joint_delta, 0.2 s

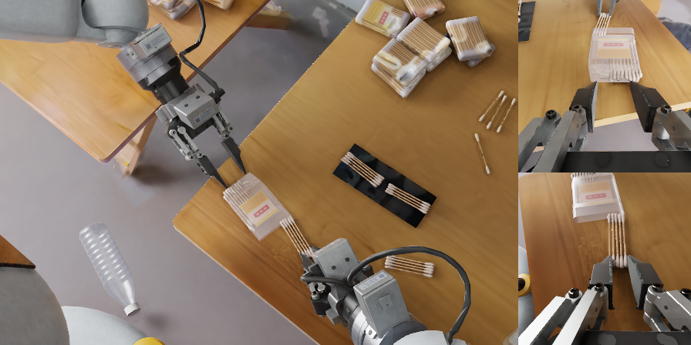R joints -26 25 -50 96 39 0 -24, 383 -141 9, 27 70 -67, 93 -36 -1, 18. L joints 12 -51 58 -67 -40 -22 54, 407 26 8, -17 -86 -49, -98 19 0, 36. Camera 126 -257 974, 30 24 -92, 63 -77 0

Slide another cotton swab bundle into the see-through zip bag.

R513494501494486502466486 L500500500500500500500499
